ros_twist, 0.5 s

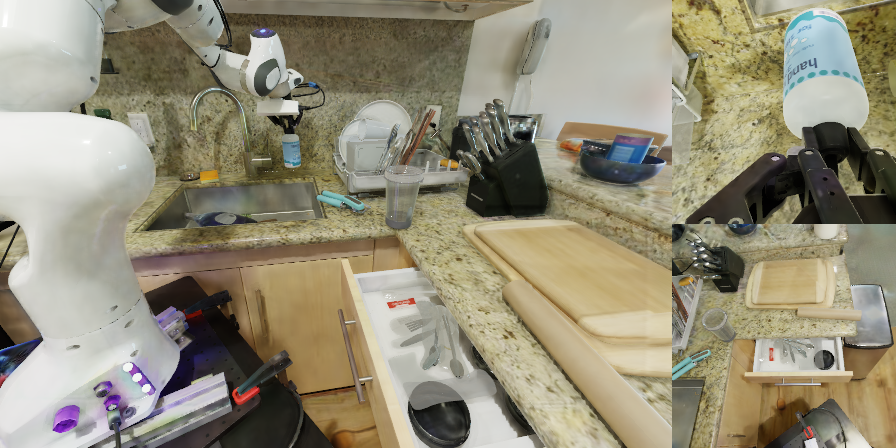R 691 476 200, 43 35 -83, -65 76 -2, 27. Camera 35 -435 368, 63 63 -46, 71 -71 0

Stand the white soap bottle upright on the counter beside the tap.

twist: {linear: {x: 0.024, y: 0.084, z: -0.034}, angular: {x: 0.00, y: 0.00, z: 0.00}}
gripper: {position: 0.000}
